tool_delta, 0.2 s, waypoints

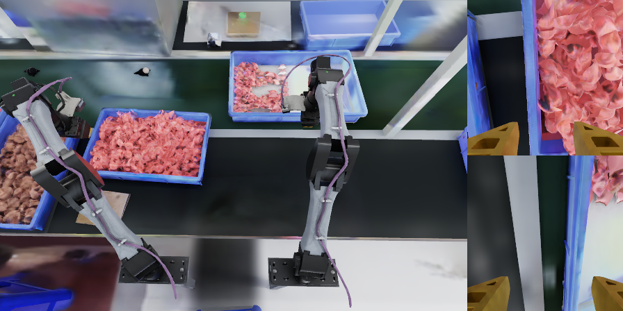R 251 769 592, -1 97 25, 3 -25 97, 55. L -517 728 491, 5 96 29, 99 -2 -10, 35. Camera 894, -1 88 48, 100 1 0

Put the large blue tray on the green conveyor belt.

R502481503509500499501 L500500500500500500501
